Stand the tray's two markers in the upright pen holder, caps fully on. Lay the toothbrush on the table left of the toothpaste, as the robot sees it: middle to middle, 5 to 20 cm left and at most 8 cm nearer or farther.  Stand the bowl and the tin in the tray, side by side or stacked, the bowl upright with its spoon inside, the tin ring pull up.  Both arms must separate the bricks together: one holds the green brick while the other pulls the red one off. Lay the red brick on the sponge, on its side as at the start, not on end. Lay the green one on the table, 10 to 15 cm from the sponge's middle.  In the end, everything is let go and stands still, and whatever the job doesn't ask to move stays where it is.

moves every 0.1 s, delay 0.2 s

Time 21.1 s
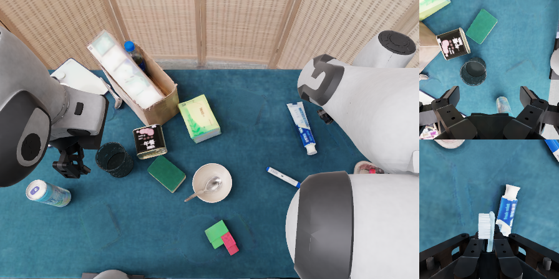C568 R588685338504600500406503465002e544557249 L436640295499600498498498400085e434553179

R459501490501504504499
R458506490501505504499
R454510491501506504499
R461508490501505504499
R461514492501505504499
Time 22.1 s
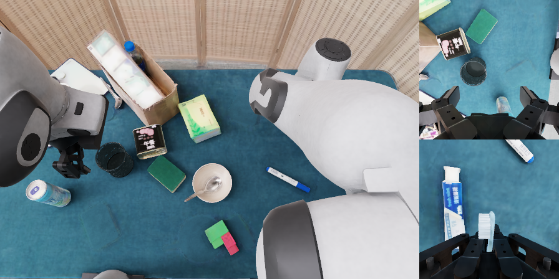C568 R558691338501600500403501476002e537558247 L436640295499600498498498400085e434553179

R492537497500503501499
R498536497
R502533499
R503524502
R502517504
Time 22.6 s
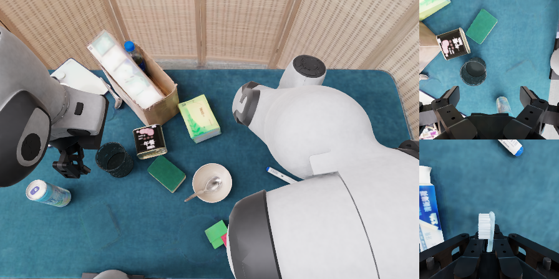C568 R553703336502600499402501480002e532563252 L436640295499600498498498400085e434553179

R501509504
R499503504
R498501504
R498500503
R498500503
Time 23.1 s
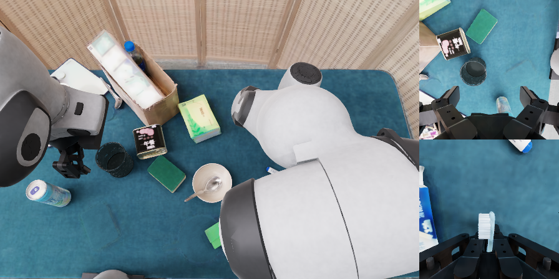C568 R554708336502600499402502480002e530566255 L436640295499600498498498400085e434553179

R498501502
R499501502501500502534
R500501501501500501534
R500500501500500500533
R500500500500500500519
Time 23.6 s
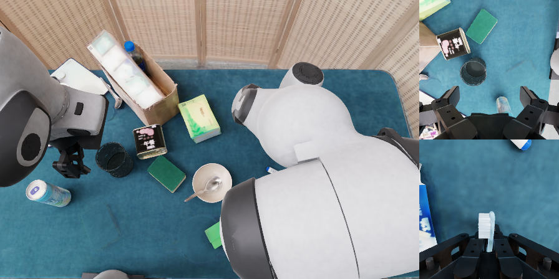C568 R553708337500600500402500479009e530566256 L436640295499600498498498400085e434553179

R500500500500500500507
hold
hold
hold
hold
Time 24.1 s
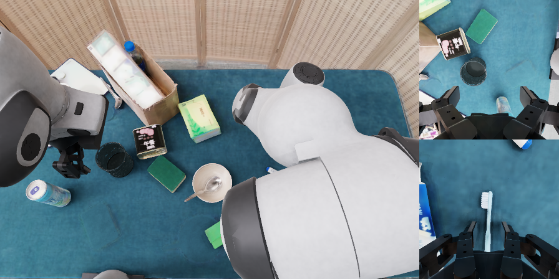C568 R553708337500600500402500480035e531566255 L436640295499600498498498400085e434553179

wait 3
R500494499
R500488499
R500475499
R499463499
R497454496
R493450493
R492461490498501502500
R493474487498501503500
R495486484497501502500
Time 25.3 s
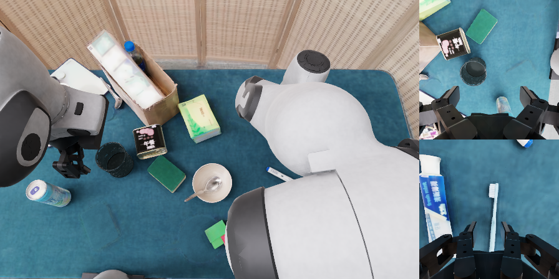C568 R555698340502600502402502478035e532562252 L436640295499600498498498400085e434553179

R497493483497501501500
R498495482496501500500
R498495483497501500500
R497494486
R496494490
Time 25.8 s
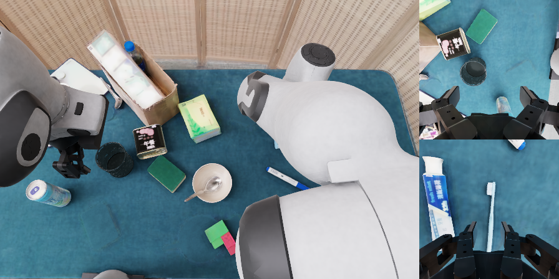C568 R554695340501600502402501479035e534560249 L436640295499600498498498400085e434553179

R497495494
R499497498
hold
R501501502
R501502502
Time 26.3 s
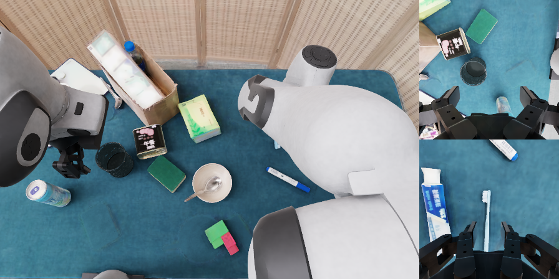C568 R553693336499600500402500479035e536557246 L436640295499600498498498400085e434553179

R501502502
R501502502
R501502502
R501502502
R501502502
R501502502
R501502502
R501502502
R501502502
R501502503
R501502503
R501501503
R500500503
R500500503
R500499502
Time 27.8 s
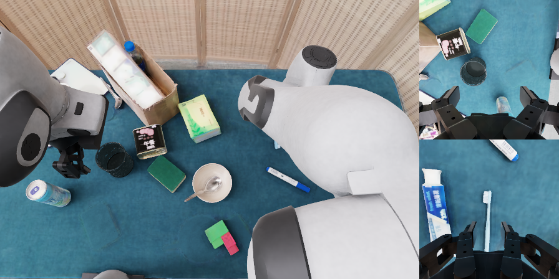C568 R553693336500600500402500479035e536558246 L436640295499600498498498400085e434553179

hold
hold
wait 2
R508500496498501500508
R515500493496502499508
R528500486493504498523
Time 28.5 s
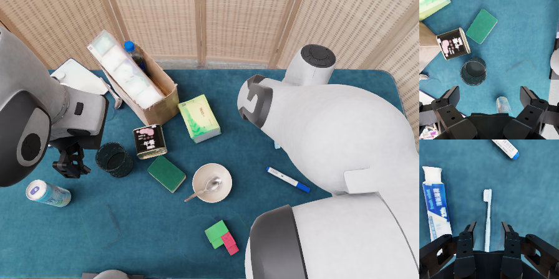C568 R553693337500600500402500479036e536558247 L436640295499600498498498400085e434553179

R539499481490506497516
R537499483491506497515
R539498482491506497512
R540498481490506497511
R542499479489506497510
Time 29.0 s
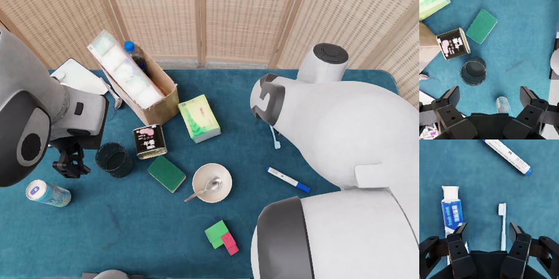C568 R563693332503600492401502485059e537558247 L436640295499600498498498400085e434553179

R532499485491504498500
R533500485491504498500
R535500483490505498500
R540500480488506498500
R532499485491504498500
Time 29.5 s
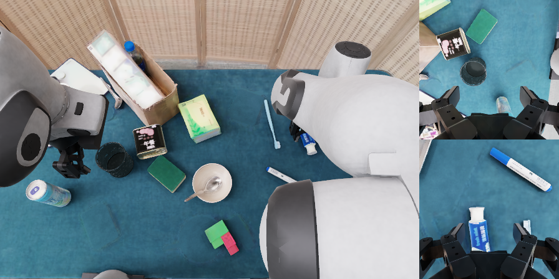C568 R577693325505598480400504492070e539559250 L436640295499600498498498400085e434553179

R534499485491504499500
R535499484490504500500
R539499480488505500500
R532499485491503500500
R534499485491503501500
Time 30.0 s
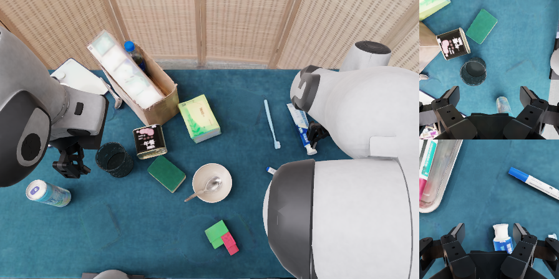C568 R590693319505595468400506499070e541561255 L436640295499600498498498400085e434553179

R535499484490503502500
R540498481488504503500
R532499486491502503500
R534500486491502504500
R534500484490503504500
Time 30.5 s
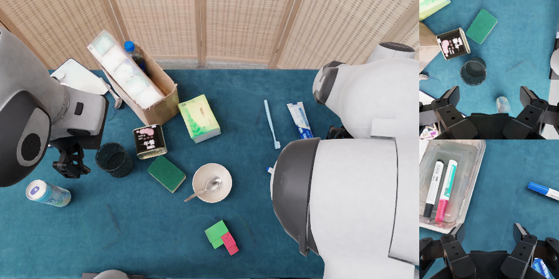C568 R603692312503590456400506507070e544565261 L436640295499600498498498400085e434553179

R537500482488504505500
R529500487491502504500
R532500488491502505500
R532500487491502506500
R532499487491503506500
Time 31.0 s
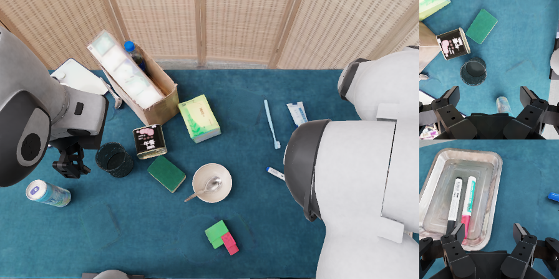C568 R616692306497584446401506514070e549571268 L436640295499600498498498400085e434553179

R530500489492502506500
R526503491494502506500
R520505493495501505500
R515506495496500505500
R511505497497499505500
